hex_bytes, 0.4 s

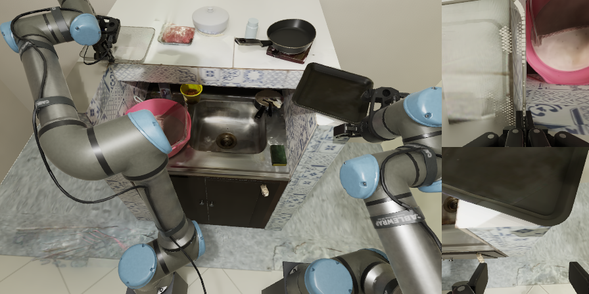R 410 601 456, 6 88 46, 100 -2 -9, 88. L -422 597 824, 2 97 26, -7 26 -96, 4. Camera 1018, 1 82 57, 100 -1 0

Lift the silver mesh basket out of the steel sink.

80080080080080080000080180682B800800800FFF
